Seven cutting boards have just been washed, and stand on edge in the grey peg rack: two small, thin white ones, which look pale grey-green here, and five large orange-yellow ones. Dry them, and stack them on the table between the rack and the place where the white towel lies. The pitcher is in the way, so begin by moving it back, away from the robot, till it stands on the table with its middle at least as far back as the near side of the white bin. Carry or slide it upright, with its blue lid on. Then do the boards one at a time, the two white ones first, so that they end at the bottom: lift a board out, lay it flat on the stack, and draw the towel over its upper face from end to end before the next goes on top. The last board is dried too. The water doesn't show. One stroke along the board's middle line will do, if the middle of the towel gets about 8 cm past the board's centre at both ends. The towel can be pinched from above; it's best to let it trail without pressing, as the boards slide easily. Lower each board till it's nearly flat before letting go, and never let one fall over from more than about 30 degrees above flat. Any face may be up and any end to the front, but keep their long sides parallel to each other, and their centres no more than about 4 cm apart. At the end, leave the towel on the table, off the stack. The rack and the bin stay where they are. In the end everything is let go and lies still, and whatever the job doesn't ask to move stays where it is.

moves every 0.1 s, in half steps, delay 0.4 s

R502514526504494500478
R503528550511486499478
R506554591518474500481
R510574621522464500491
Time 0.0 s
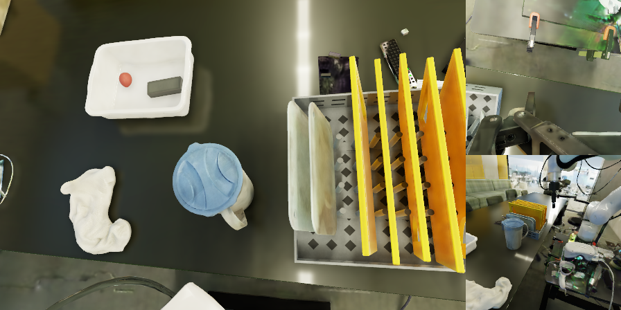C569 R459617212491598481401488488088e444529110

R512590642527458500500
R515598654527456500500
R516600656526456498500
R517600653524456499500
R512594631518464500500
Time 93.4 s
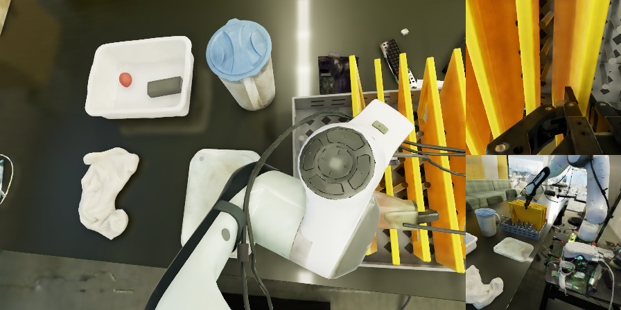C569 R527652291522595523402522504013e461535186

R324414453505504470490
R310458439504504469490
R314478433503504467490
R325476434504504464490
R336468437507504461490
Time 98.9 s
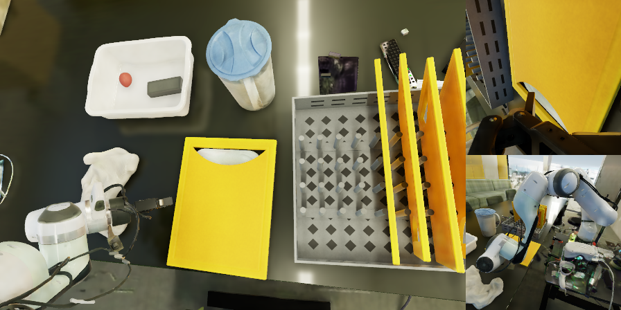C569 R405703279579558522440580502088e408572210

R499504503
R499504503
R499504503
R498504501
R498504501
R498504501
R499504503
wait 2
R497500504
hold
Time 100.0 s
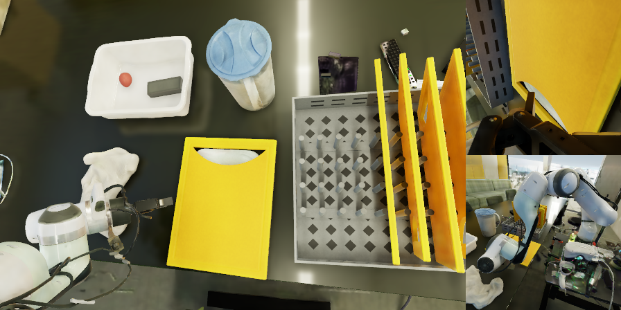C569 R405703279579557522441581502088e408572210

hold
hold
hold
hold
hold
R482474500496500511500
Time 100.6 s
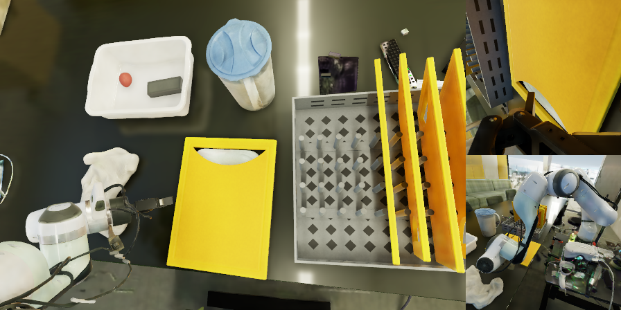C569 R405703280579558523441580502088e408572210

R460448500496502522500
R418416497490504541500
R385388491482506558500
R353396480481504568500
R336416469480504571500
R328450457479502569500
R323478448478502567500
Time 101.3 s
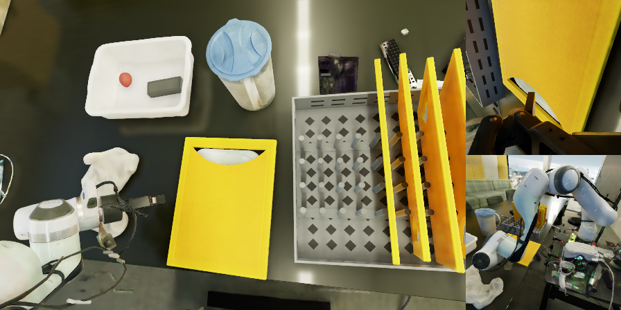C569 R397699281572567521431573502088e410569210

R320494450480502566500
R316498456480502566500
R334502465482502558500
R351508472483500551500
R385520482486500534500
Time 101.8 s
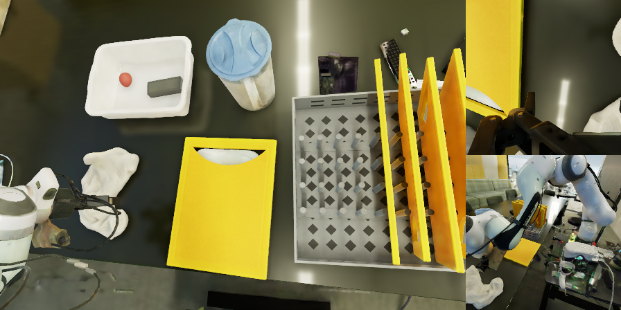C569 R363687277535593511406535500088e416559207

R410530487489498523500
R442526491493498513500
R463518494495496507500
R478510496497496504500
R484502495
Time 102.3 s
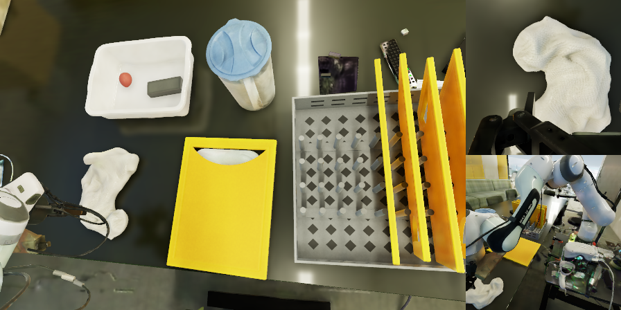C569 R335687272504600503400504501088e416562209

R488498495
R490498494
R492500493
R496500496
hold
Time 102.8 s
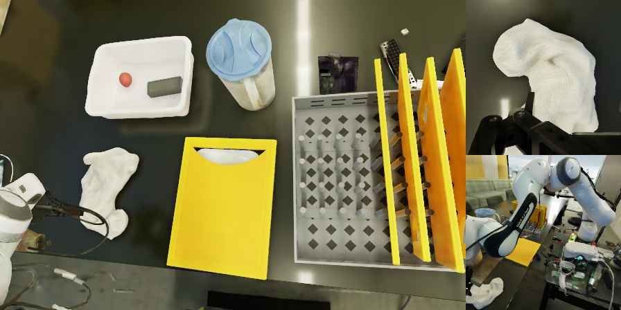C569 R330690272501600501400501501088e415566211

hold
R504502504
R504500503
hold
hold
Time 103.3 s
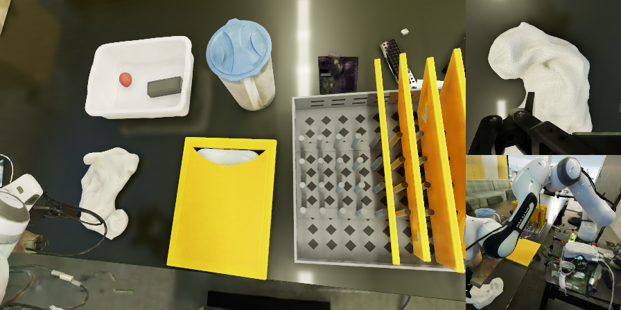C569 R329690270500600500400500500088e414566210

hold
R502528499
R503556501
R503596501498502501500
R500626500
R496628502
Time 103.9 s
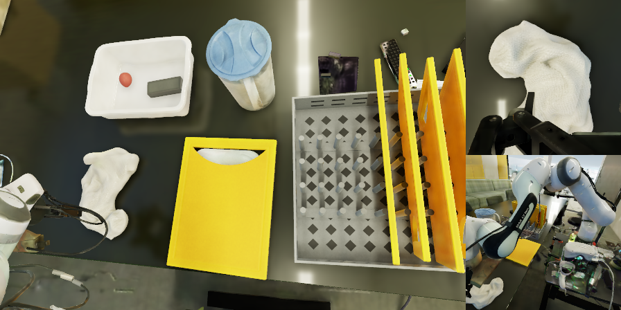C569 R329690271500600501400500500088e414567211

R494618505
R491596509
R490580512
R492550511502498499460
R494530510502498499460
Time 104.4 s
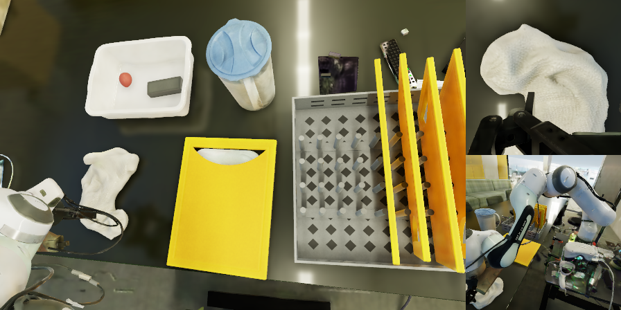C569 R331706270500600499400500500088e411574213

R495518507502498499460
R500522500501498497460
R504526494499500498460
R509532487498500496460
R514538484496500496460
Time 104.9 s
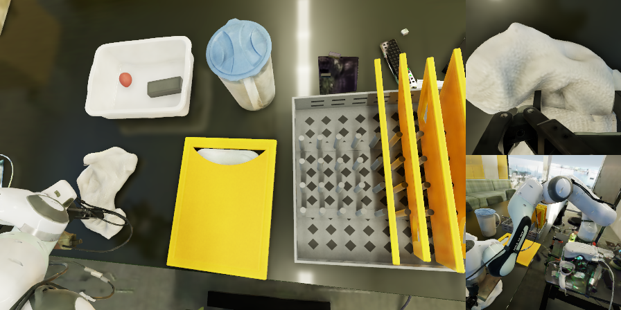C569 R329716271499600500400499501071e408582214

R514538484496500496460
R514536484496500496460
R514536484
R514536484
R514536484
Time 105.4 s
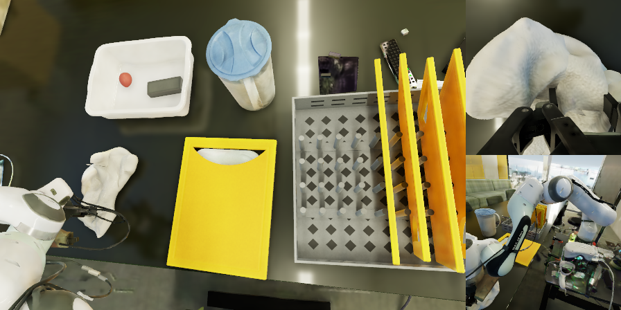C569 R328714273498600501400498500047e408582214

R514536484
R514536484
R514536484
R514536484
R514536484
R514536484
R514536484
R514536484
R514536484
R520506487
R527476491
R540424495
R551374499
R561328496496500496490
R568300492496500496490
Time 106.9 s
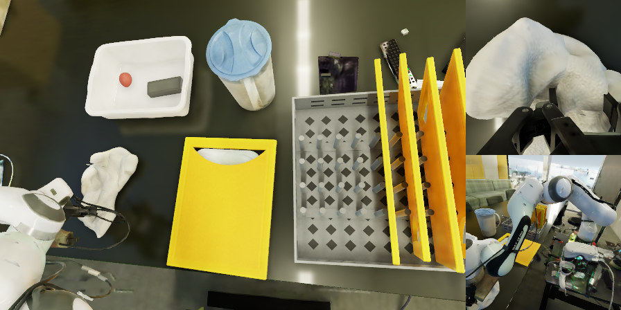C569 R328714273498600501400498500047e408581214

R582296490495500494490
R593304489495498494490
R621332499495498494490
R641356509496498493490
R667396525496500493490
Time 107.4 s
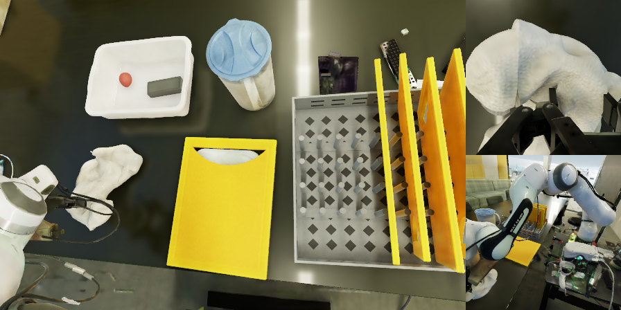C569 R332692278497600502400497501047e414569211

R681426534495500494490
R687460537495500494490
R686482540495498494490
R685494543495498494490
R682498545495498494490
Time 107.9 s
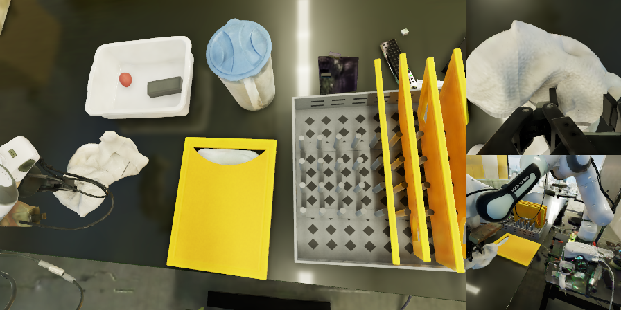C569 R351663287497600502400497501047e426550204

R678496546494498496490
R677494549494500496490
R675494553
R674496555495500498490
R665524537490502498490
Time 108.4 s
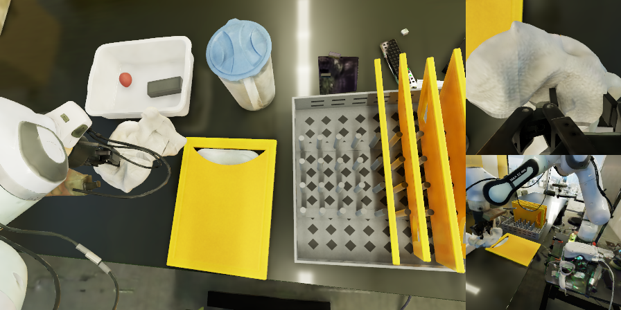C569 R385659300499600502400499501047e438546202

R658552520485502501490
R618600476479506502490
R578632438474508502490
R534648418472508503490
R507650411472508503490
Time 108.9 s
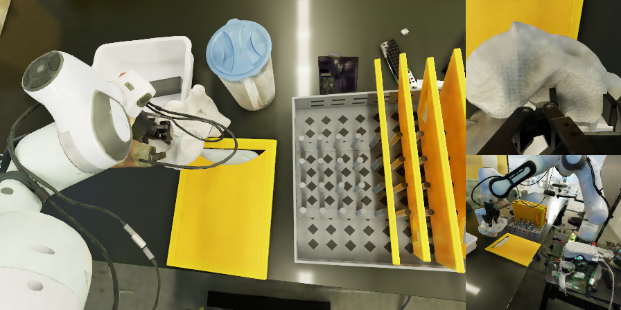C569 R418659311500600501400500503046e448548204

R493642420477510503490
R492638430480512501490
R491612415484512499490
R487590399488510499490
R484552376492508497490
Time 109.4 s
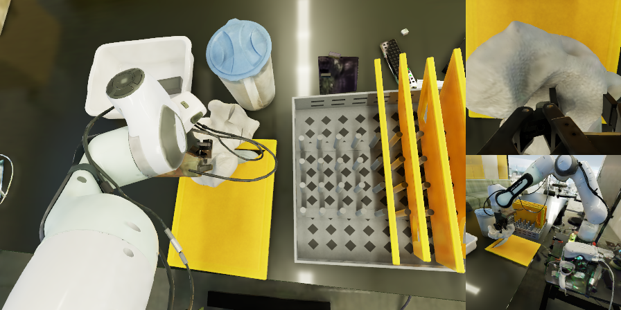C569 R432682301499599486400499506046e453555209

R485522360495508498490
R487500345496506497490
R492486334498506496490
R494482326498506496490
R494482321498506496490
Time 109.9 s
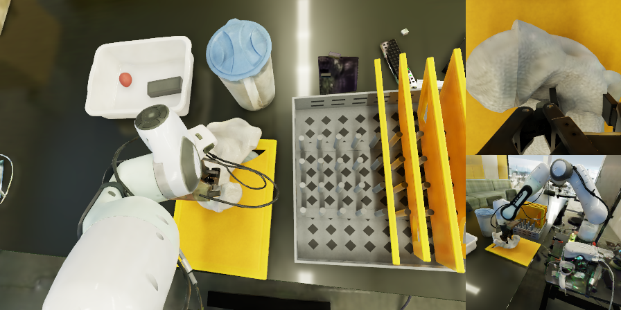C569 R429702287496598478400498509046e453560213

R494482321498506496490
R493482322498506496490
R492482325498506496490
R490482326498506496490
R490482344
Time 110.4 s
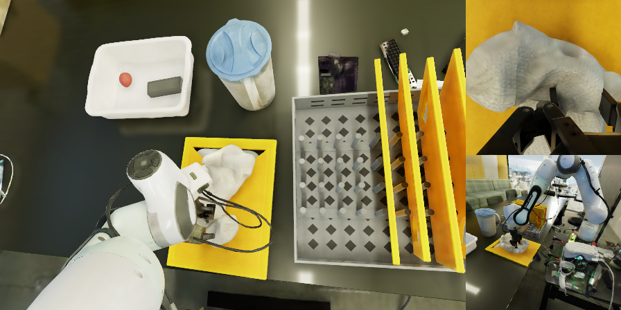C569 R426704263496597478400498509046e452550205

R491484359
R494484400
R495486433
R497486459
R497488472
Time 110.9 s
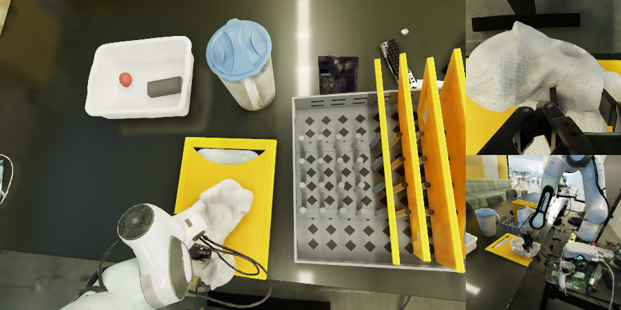C569 R424703238496597477401499510046e450541197

R494490476
R494492476
R495492478
R498494483
R503496492
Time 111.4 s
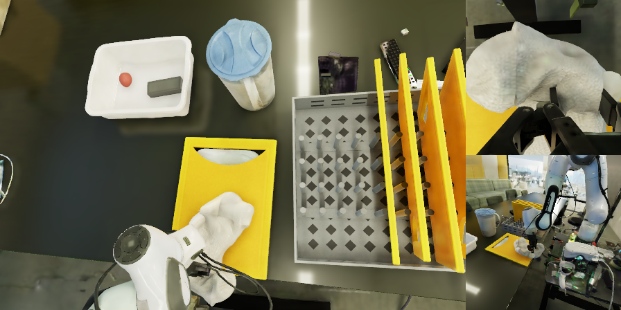C569 R424702230497597477401499511046e449538193

R504498498
R504500503
R502502504
R500504504
R499504503
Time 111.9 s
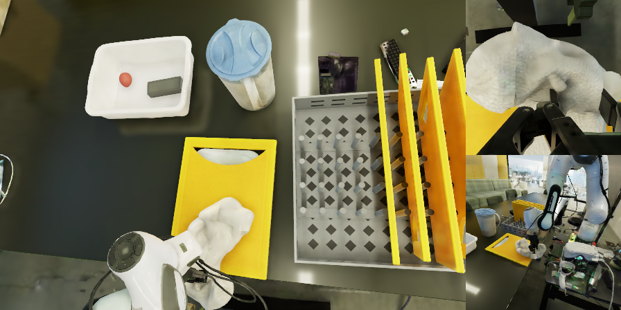C569 R423701227497597477401500512046e448537191

R499504503
R499504503
R499504503
R499504503
R499504503
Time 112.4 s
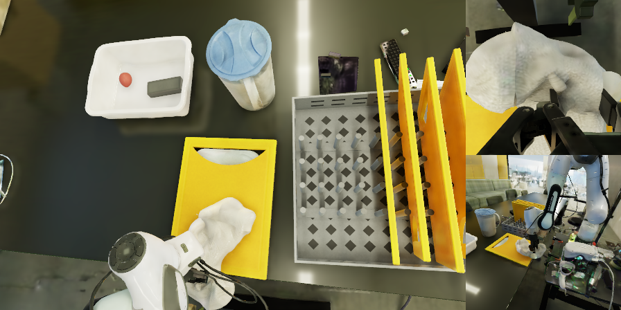C569 R423701227497597477401500513046e448536191

R499504503
R499504503
R499504503
R499504503
hold
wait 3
